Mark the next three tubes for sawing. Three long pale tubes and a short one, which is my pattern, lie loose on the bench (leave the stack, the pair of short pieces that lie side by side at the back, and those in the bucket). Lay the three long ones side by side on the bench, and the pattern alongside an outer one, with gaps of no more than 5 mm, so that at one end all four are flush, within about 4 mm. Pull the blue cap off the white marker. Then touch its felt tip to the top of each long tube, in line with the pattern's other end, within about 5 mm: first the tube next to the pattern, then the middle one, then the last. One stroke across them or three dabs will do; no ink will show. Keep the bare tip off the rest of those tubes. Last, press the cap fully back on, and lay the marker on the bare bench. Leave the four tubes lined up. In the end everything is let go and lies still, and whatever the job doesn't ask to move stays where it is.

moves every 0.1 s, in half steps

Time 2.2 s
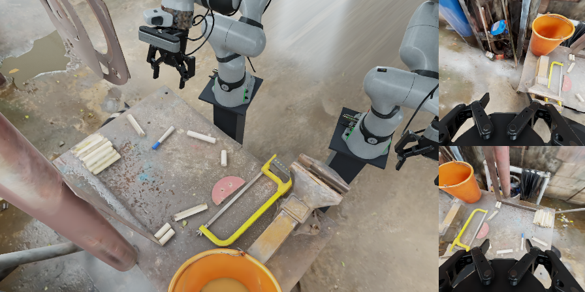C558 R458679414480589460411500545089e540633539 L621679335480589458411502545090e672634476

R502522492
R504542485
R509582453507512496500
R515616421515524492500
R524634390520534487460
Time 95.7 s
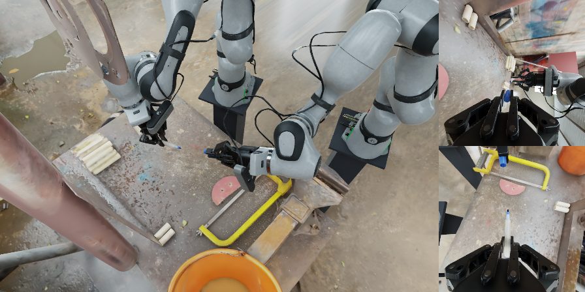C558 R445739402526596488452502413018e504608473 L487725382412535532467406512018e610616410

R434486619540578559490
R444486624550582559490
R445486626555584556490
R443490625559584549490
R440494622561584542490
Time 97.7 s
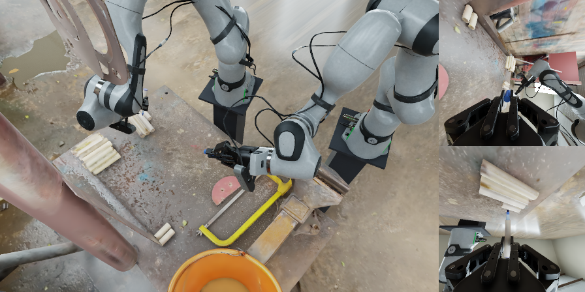C558 R420747460529559575407497538018e454629479 L487725382412535532467406512018e610616410

R501512488498498493490
R503514490498498493490
R503514490498498493490
R502514492498498493490
R502512494498500493490
R499508496498500493490
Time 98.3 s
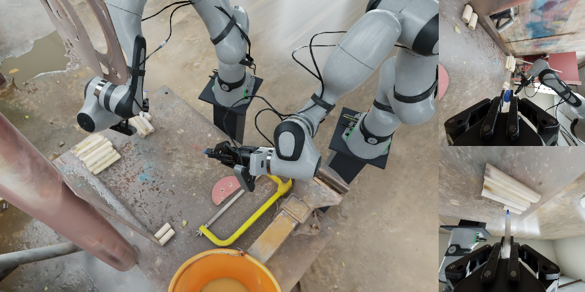C558 R420748459529559575407499537018e453630479 L487725382412535532467406512018e610616410

R499504498
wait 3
R502496501
R502496501
R502496501
R502496501
R502496501
R502496501
R502500501
R502504501
R502508501
R502512501
R502518501
R502522501
R502526501
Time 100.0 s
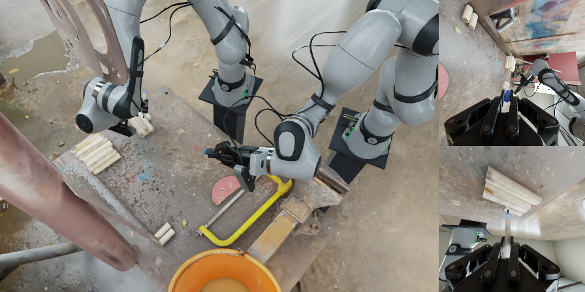C558 R420749459531559575407501537018e452631479 L487725381412535532467406512018e610616410

R501530502
R501532502
R499534502
R499534502
R498536501
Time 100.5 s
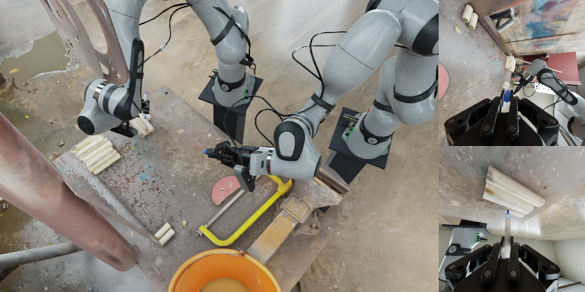C558 R421751459531558575407503537018e450632478 L487725382412535532467406512018e610616410

R498532499
R496530499500500506490
R496526499500500506490
R496524499500502506490
R498514499498502506490
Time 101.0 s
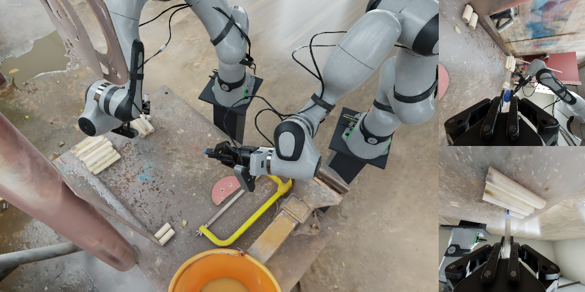C558 R421752459531557576407502537018e450633478 L487725382412535532467406512018e610616410

R500504500498502506490
R500496500
R500488500
R500480500
R500470500
R489472493
R480474488
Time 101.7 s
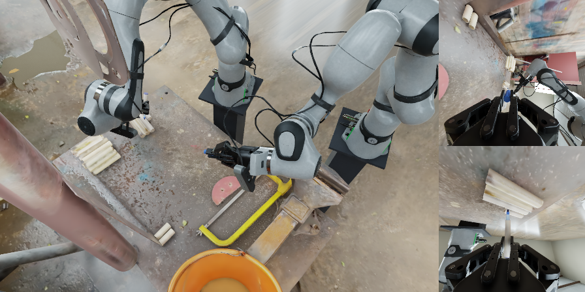C558 R420751458530558575407501536018e451632478 L487725382412535532467406512018e610616410

R474480482
R470484479
R478496484e492512483
R487510488e490514485
R495514495
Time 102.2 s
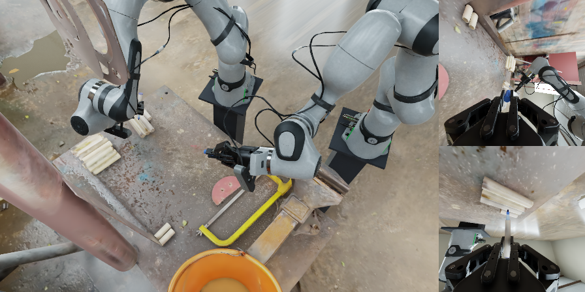C558 R415749456529559575407499537018e451632477 L487725382412535532467406512018e610616410

R501514496
R501510496
R499506496
R499504496
R501502496
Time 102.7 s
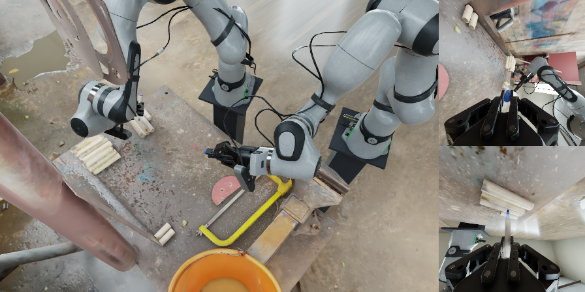C558 R415750456530559575407500537018e450634476 L487725382412535532467406512018e610616410

hold
R504498499
R504498499
R504496499
R504498499
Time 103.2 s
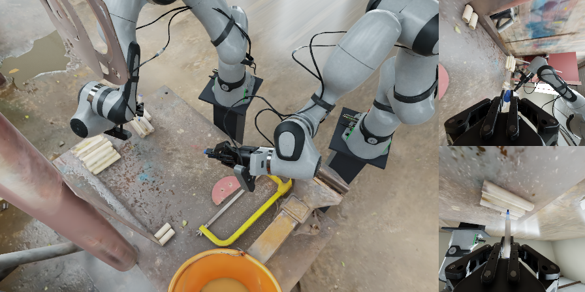C558 R415751456530559575407500537018e449634476 L487725382412535532467406512018e610616410

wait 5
R500502500
R500506500
R500512500
R500516500
R500520500
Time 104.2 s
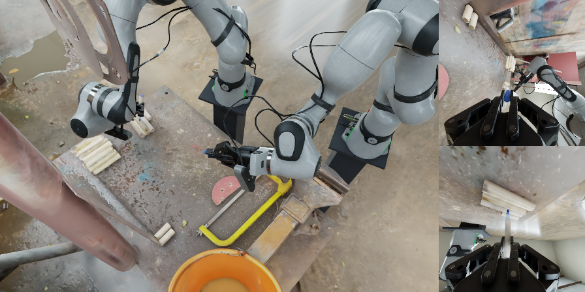C558 R416751456531558575407501537018e449634476 L487725382412535532467406512018e610616410

R500524500
R501524498
R499526498
R497524497
R497522495
R497522495
R497522495
R499512496
R501504498
R499496498
R499486498
R499478498
R501470498
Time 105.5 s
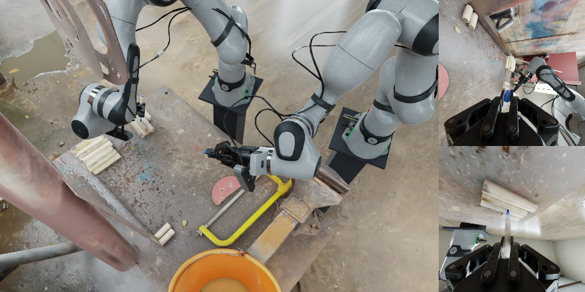C558 R416752456531558575407502537018e448635475 L487725382412535532467406512018e610616410

R490472491
R481474487
R474476482
R468480479
R476494483
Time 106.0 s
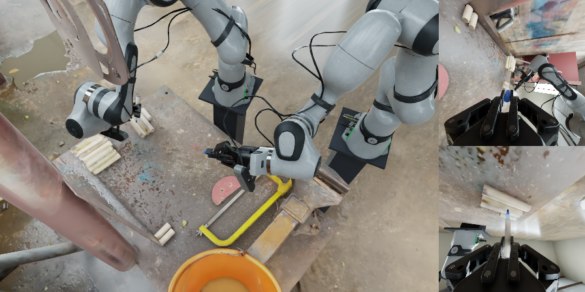C558 R413749453530559575407500538018e448635474 L487725382412535532467406512018e610616410

R484506489
R493510496e493510488
R496508501e496506491
R495502503
R496498499
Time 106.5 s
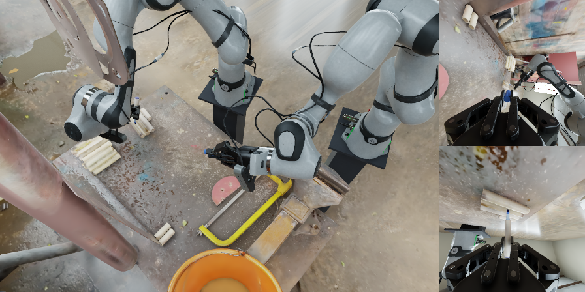C558 R412751452531558575407500538018e447637473 L487725382412535532467406512018e610616410

R496496499
R496496499
R496496501
R498496501
hold
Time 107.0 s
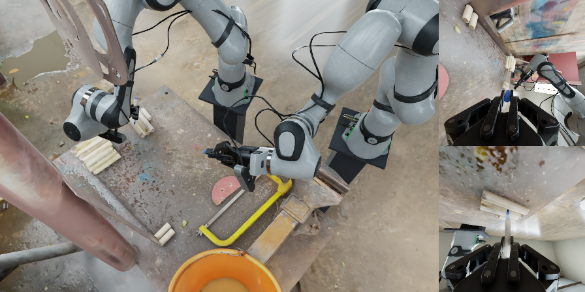C558 R411751452531559575407501537018e447637473 L487725382412535532467406512018e610616410

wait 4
R501502502
R501508502
R501512502
R501516502
R504520501
R504524499
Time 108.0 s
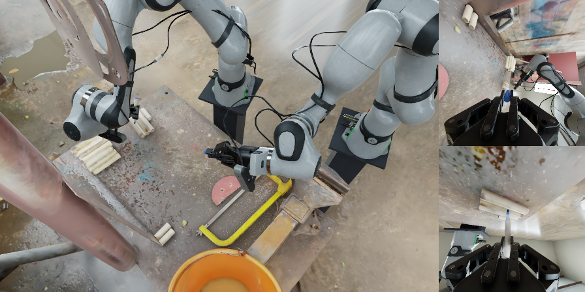C558 R411751453531558575407501538018e447637473 L487725382412535532467406512018e610616410

R504526499
R502528499
R501526498
R501524498
R501524498
R501524498
R502514499
R504504499
R504496499
R504488499
R504480499
R504472499
R505458497
